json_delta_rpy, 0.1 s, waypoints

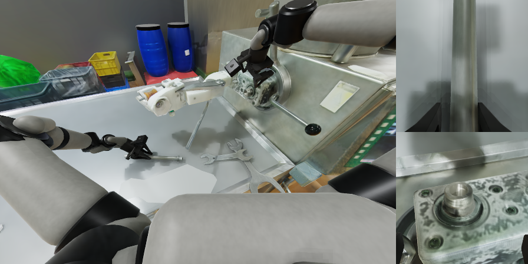R 571 -155 354, 38 -16 -91, 88 36 30, 89. L 423 308 20, -4 -69 -73, -100 6 -1, 25. Base. Camera 64 59 566, 70 0 -72, -1 -100 0

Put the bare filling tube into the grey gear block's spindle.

{"right": {"position": {"x": 0.0, "y": 0.3, "z": -0.2}, "rotation": {"roll": 0.1, "pitch": -0.1, "yaw": 0.1}}, "left": {"position": {"x": -2.2, "y": 0.3, "z": -2.1}, "rotation": {"roll": 0.0, "pitch": -0.2, "yaw": -0.2}, "grip": 0.00}}
